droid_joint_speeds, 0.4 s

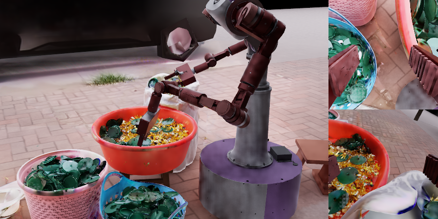R joints 85 -69 -80 -115 9 -1 -3, 272 -411 638, 92 0 -39, 12 -95 28, 92. L joints 15 73 -29 -90 -27 73 -34, 469 176 519, 26 -18 -95, -41 -91 6, 55. Camera 541 1834 1284, -10 -93 -34, -99 11 0

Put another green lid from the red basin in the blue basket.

[0.00, 0.00, 0.00, 0.00, 0.00, 0.00, 0.00, 0.00, -0.11, 0.13, 0.07, -0.10, -0.09, 0.15, 0.08, 0.40]
